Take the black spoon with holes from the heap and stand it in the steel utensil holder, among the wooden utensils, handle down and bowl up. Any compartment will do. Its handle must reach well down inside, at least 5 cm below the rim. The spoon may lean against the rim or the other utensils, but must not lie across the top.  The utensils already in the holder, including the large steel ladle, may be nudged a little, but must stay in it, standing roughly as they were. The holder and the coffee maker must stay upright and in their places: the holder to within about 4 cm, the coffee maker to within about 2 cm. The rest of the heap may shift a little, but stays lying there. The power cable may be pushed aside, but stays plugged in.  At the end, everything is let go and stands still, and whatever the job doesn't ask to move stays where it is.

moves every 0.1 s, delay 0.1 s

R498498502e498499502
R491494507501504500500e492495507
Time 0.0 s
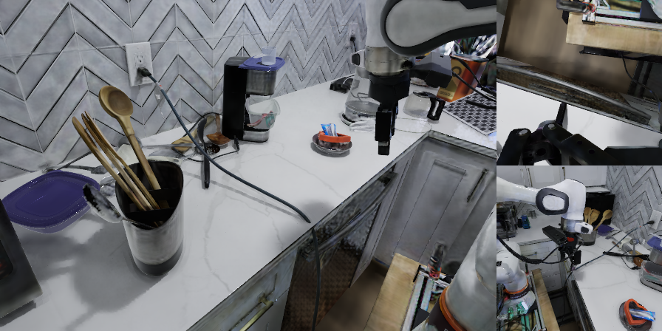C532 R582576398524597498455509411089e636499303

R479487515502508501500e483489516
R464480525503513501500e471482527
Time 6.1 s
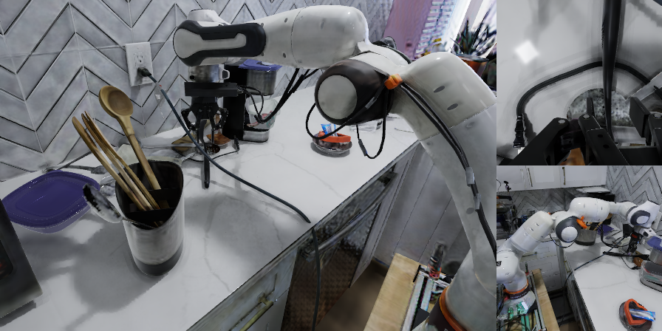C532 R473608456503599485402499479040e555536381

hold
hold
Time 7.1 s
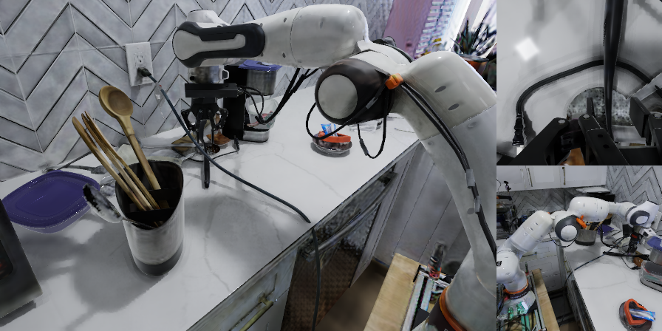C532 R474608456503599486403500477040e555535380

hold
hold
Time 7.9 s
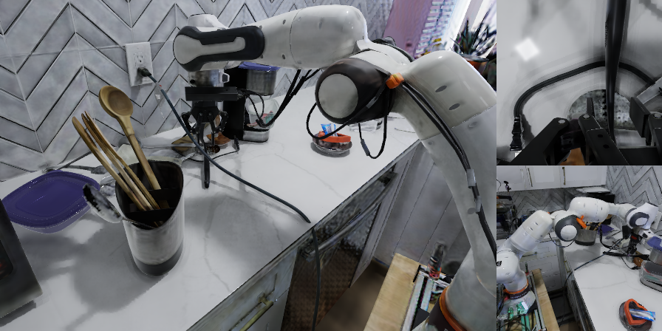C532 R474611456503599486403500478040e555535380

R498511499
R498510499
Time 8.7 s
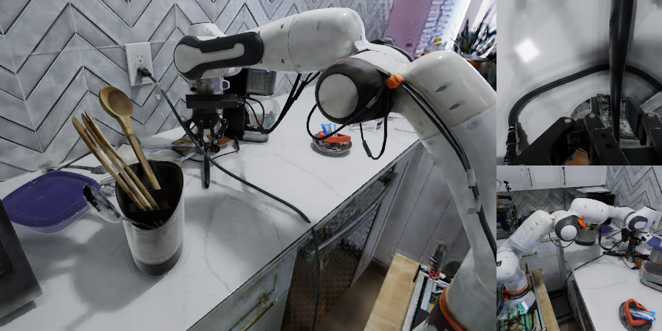C532 R474615455503599486402500478028e555535380

R497503501501500500476
R497502501500500500478
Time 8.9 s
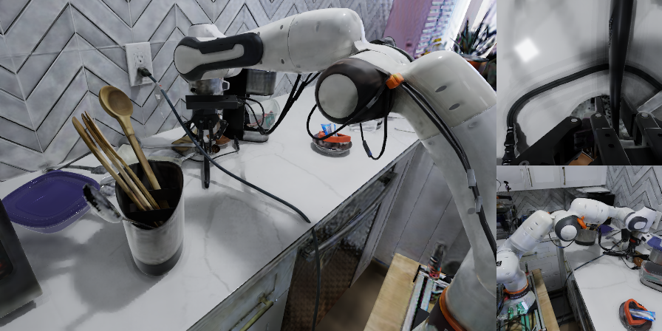C532 R474616455503599486402500478017e555535380

R498502501500500500488
R498502501500500500492
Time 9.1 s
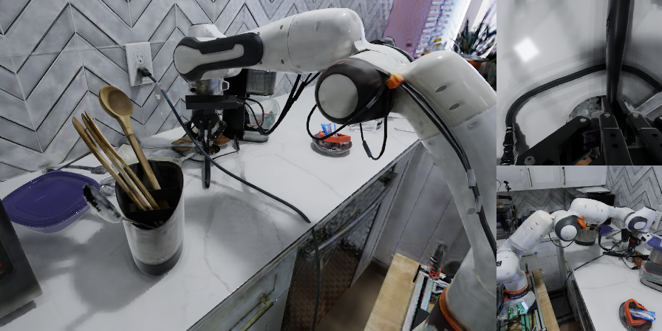C532 R474616455503599486402500478009e555535380

R498502501500500500492
R498502501500500500492
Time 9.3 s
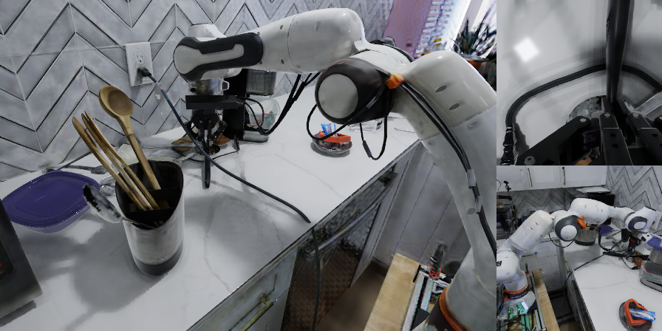C532 R474616455503599486402500478009e555535380

R498502501
R498502501
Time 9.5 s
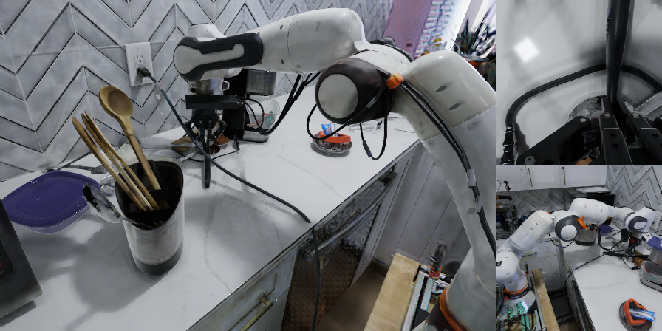C532 R474616455503599486402500478009e555535380

R498502501
R498502501
R498502501
R499502501
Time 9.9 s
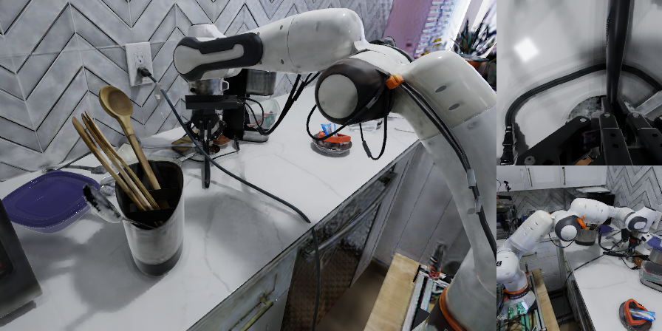C532 R474616455503599486402500478009e555535380

R499502500
R500502500
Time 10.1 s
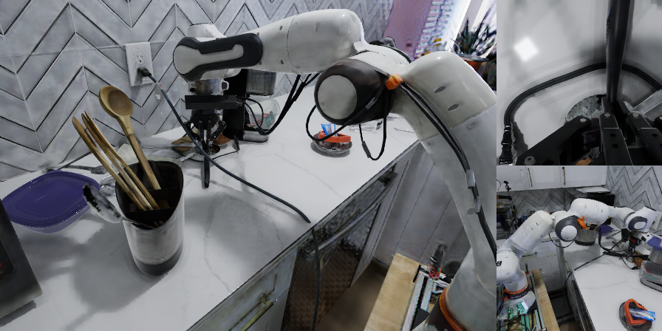C532 R473616455503599486403500478009e555535380

R501502500
R501493499503500500492
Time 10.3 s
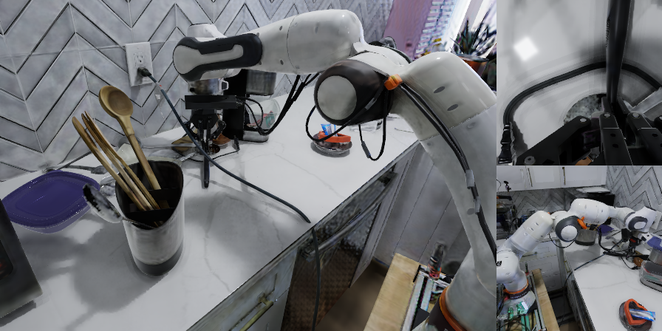C532 R473616456503599486403499478009e555536380

R501484499506500501492
R501474501511499502492
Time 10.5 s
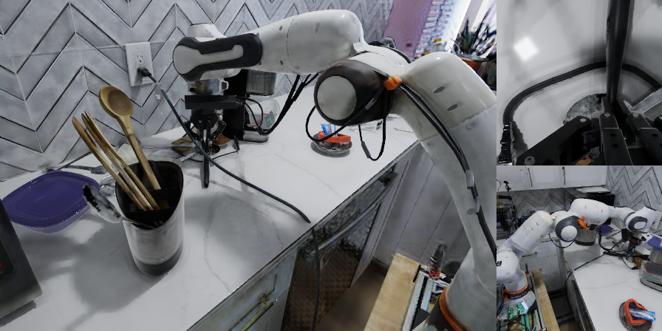C532 R473616456502599487403499478009e555535380

R503464501516499503492
R508454503521498503492
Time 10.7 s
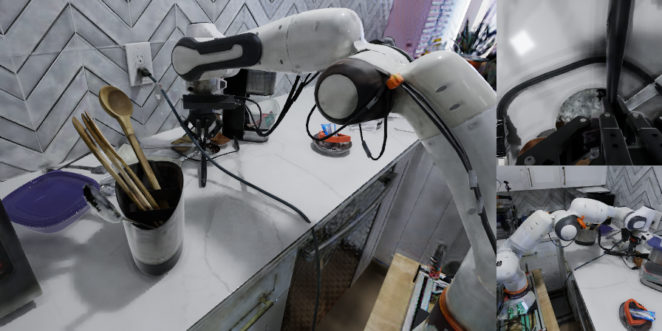C532 R470614457500600491403498477009e555534379

R512449502523498504492
R516448502524497504492
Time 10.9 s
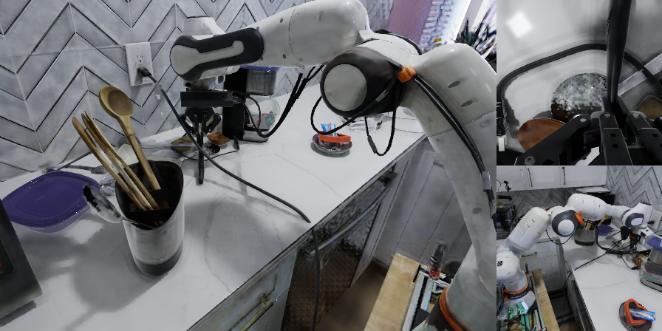C532 R468609459497600502403498476009e556528375

R518450501525495505492
R518453501524493505492
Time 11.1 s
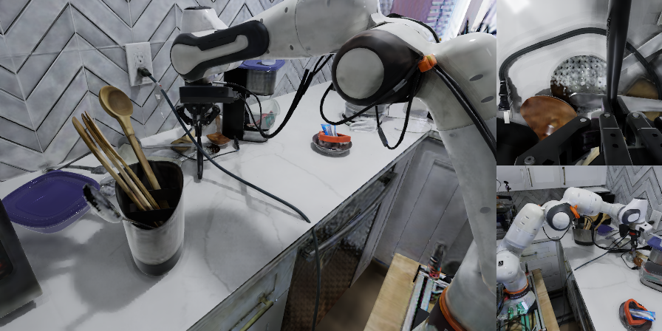C532 R467603462494599514404498474009e558522371

R516456500524491506492
R515456500522489507492
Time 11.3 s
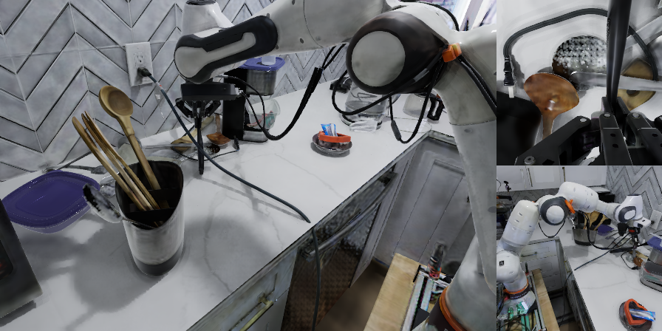C532 R467597464490596526405499470009e561516367

R514455500522488507492
R512453497519485507492
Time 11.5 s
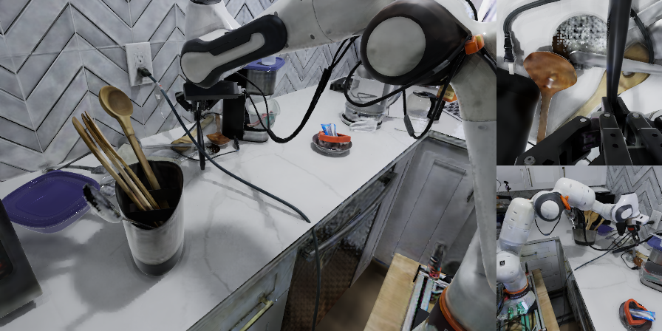C532 R466591466485592536406498465009e563512363

R509451493517482507492
R505450486512478505492
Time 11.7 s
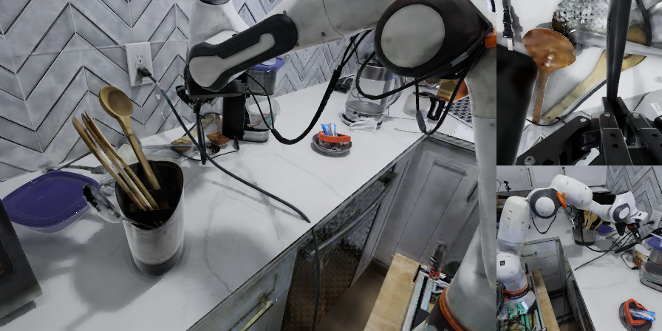C532 R465585467478587544409498459009e566508361

R503449482510475504492
R499449477507473503492
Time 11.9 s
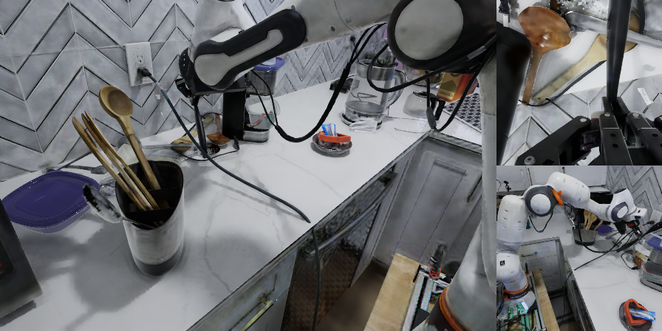C532 R463579467471584547414499450009e569506359

R497449475505472503492
R500452468505472503492
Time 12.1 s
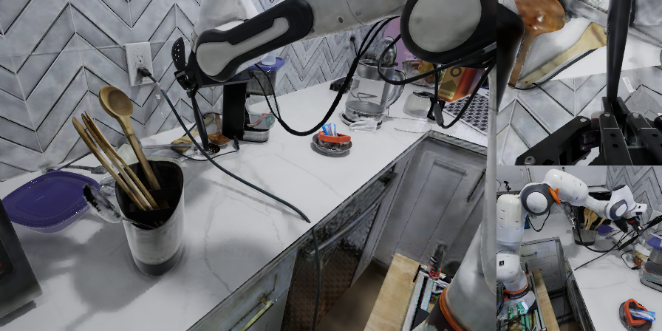C532 R461573465464582545421499439009e571504358

R505454462505472503492
R514463454504474503492
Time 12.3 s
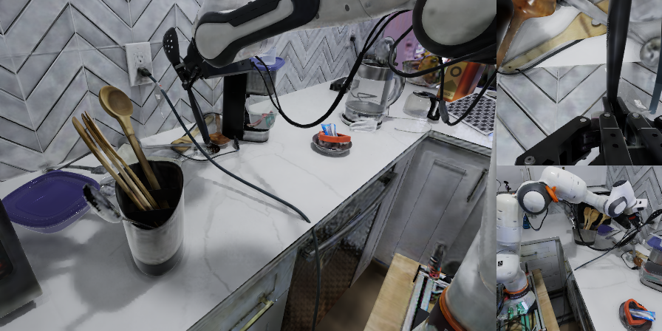C532 R458565460455580539432498427009e575502356

R522470449504476503492
R528476447504479503492
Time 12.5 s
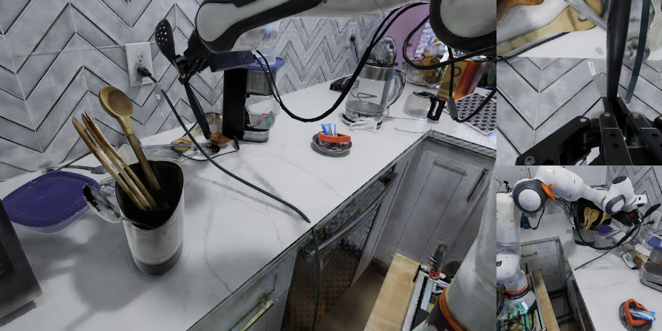C532 R458560455449579534442496419009e578499354

R532479445504481502492
R534481445504482502492
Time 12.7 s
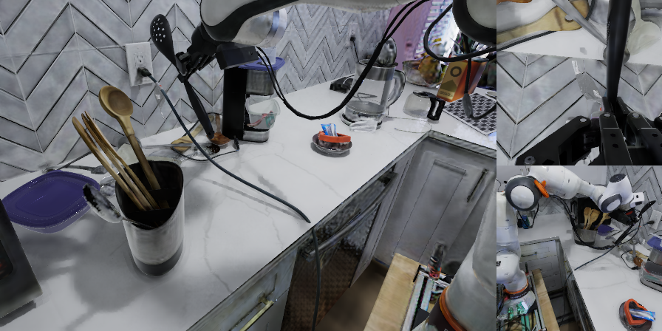C532 R459558450445578530448496415009e581497351

R536482444504482502492
R532486456504486501492
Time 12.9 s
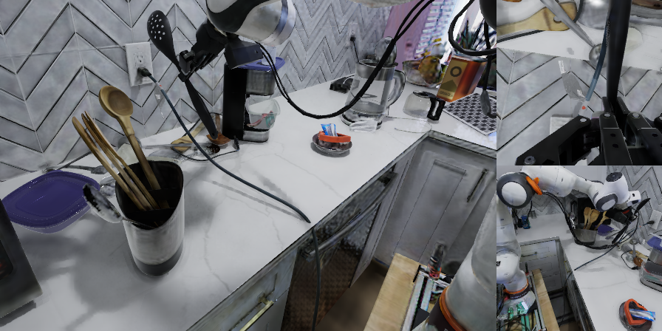C532 R461556443441577525456495411009e585495347

R533487456504486501492
R533487453503485501492
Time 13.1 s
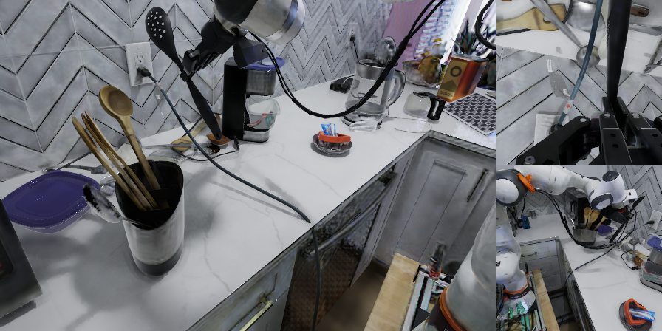C532 R464554437438575521463496407009e589493342

R533486448503483501492
R529488457503487501492
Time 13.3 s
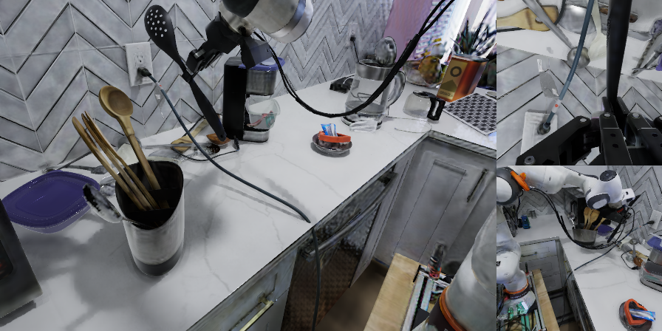C532 R466553433436575518469496405009e591492339

R530487456503487501492
R531487453503485502492
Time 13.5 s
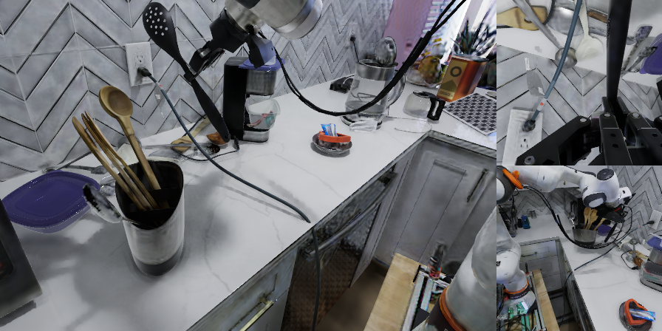C532 R468551427435574514475496403009e594491336

R532486448503483502492
R529488459503487502492
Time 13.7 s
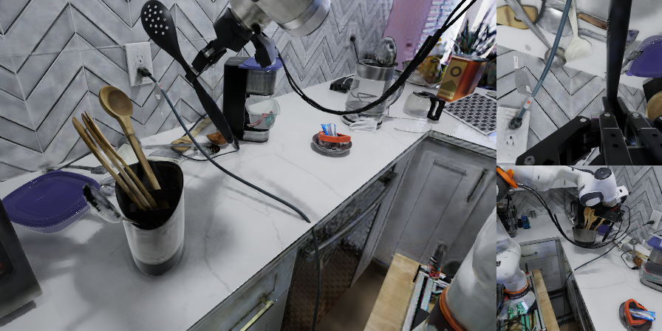C532 R470550422433574509482496402009e597490333

R530487458503487502492
R531488455502486503492
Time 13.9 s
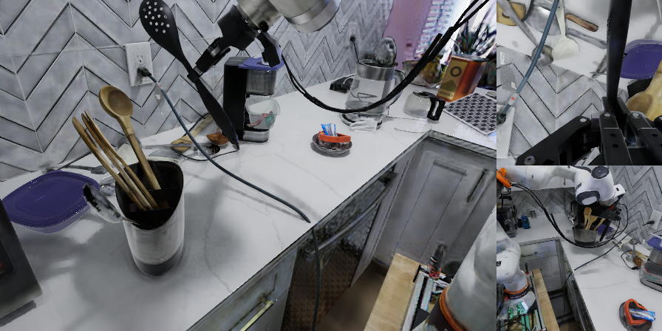C532 R472548416432573505489497401009e600490330

R531488452502484503492
R528489459502487503492
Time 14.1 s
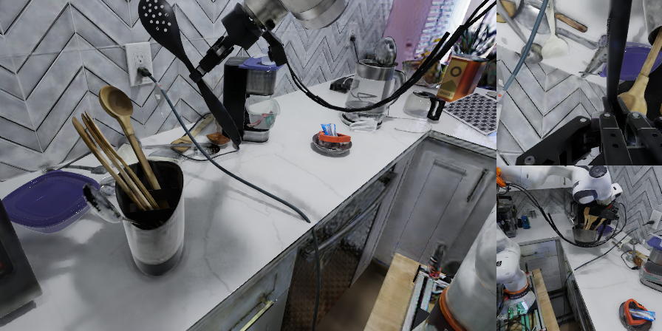C532 R474546411431573501495497400009e603489327

R527490463502489503492
R525492466502490503492
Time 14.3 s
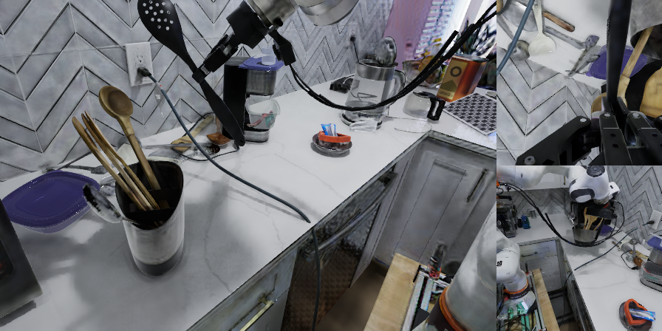C532 R476545406431572497502497400009e607489325

R523493469502490502492
R522494472502491502492
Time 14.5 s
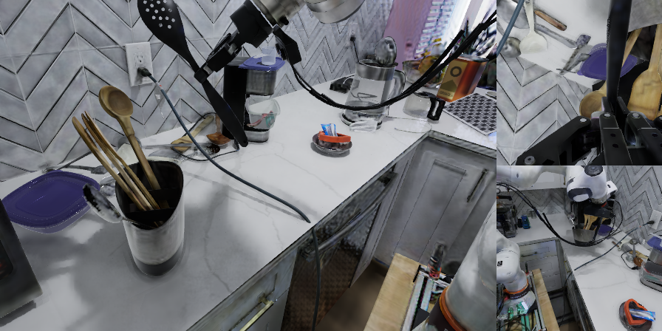C532 R477543402430571494506497400009e609490323

R520494476502493502492
R518495479502494503492
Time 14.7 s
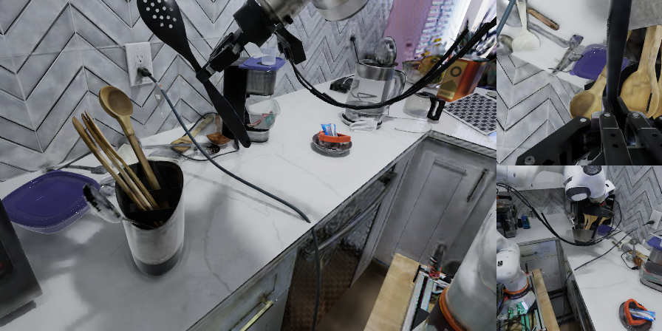C532 R479543399431571491510498401009e611490322

R517496481502495503492
R517497482501495503492
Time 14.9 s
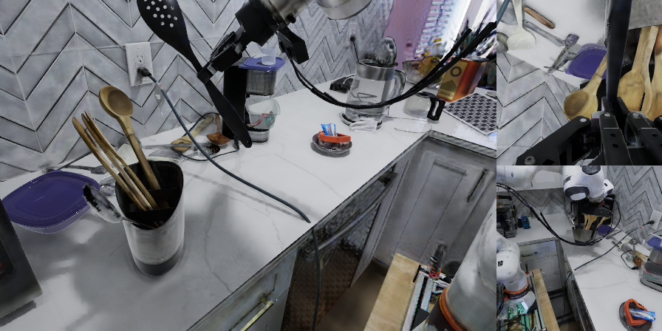C532 R479542397430571490512498401009e612490321

R517497482501495502492
R517496483501495502492
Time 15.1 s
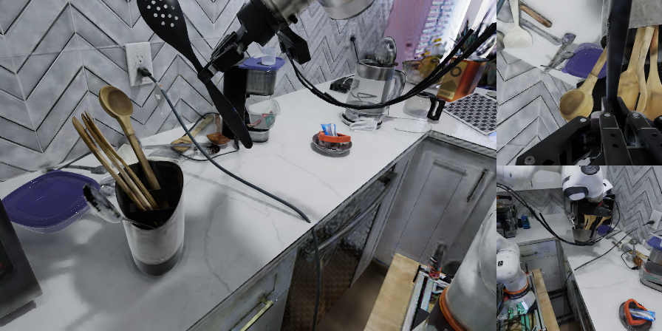C532 R480542396430571489514498401009e613490321

R516496486501496502492
R515497488501497502492
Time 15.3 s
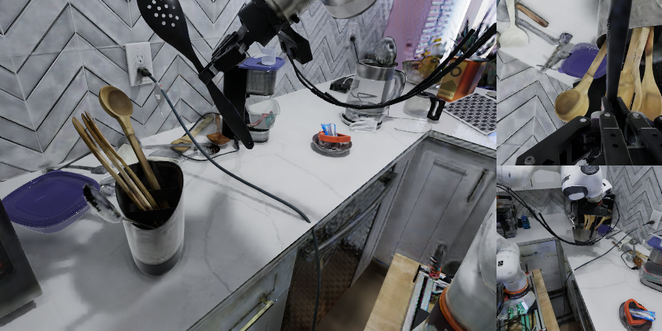C532 R481541394430571488516498401009e613490320

R514498490501498502492
R513499491501498502492
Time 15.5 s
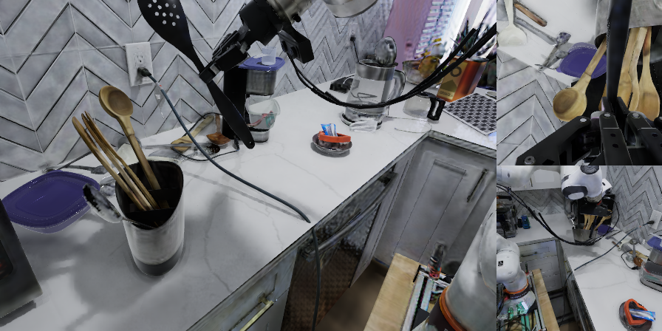C532 R481541394430571487517498401009e614490320

R513499491
R512499492
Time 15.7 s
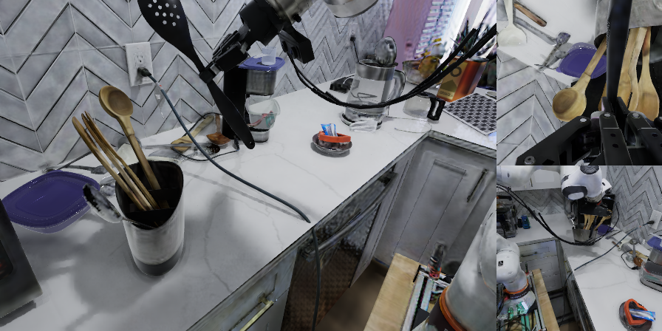C532 R481541393430570487517499402009e614490320

R511499493
R508499494
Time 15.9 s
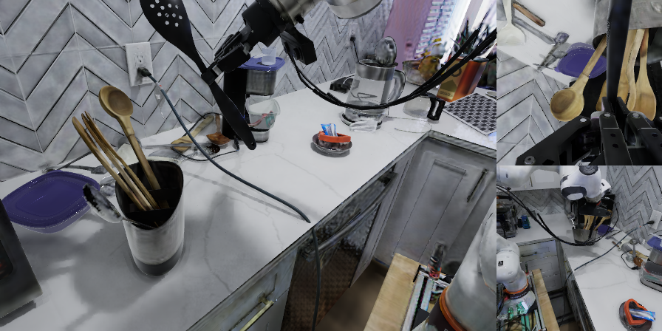C532 R482541393430570487518499402009e615490319

R505499496
R502500499
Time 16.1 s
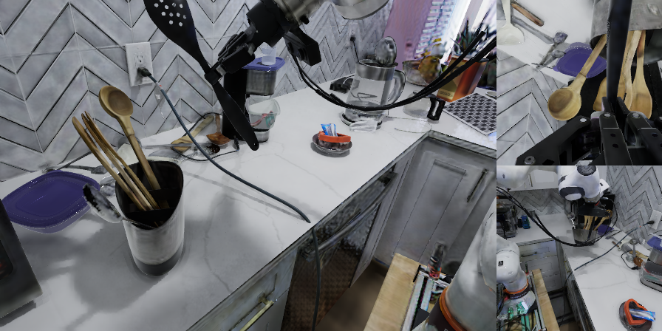C532 R484541392429570486518499402009e617491318

hold
R498501502
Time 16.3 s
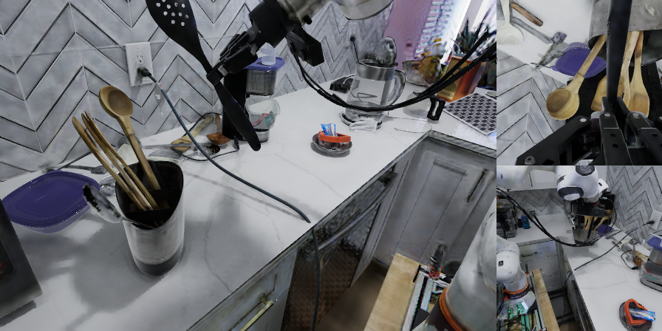C532 R485541391429569487518500402009e618491317

R497501502
R497500502
R497500502
R497500502
R497500502
R497500502
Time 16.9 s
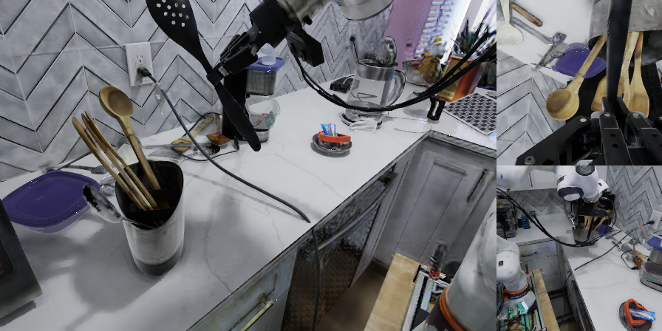C532 R485541391429569486518500402009e618491317

R497499502
R497498502
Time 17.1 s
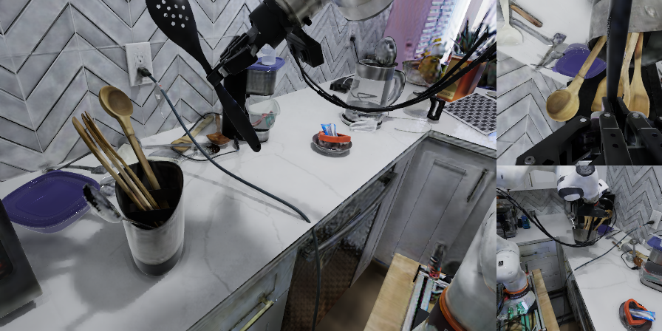C532 R485541391429570486518499402009e618491317

R498498502
R498499501
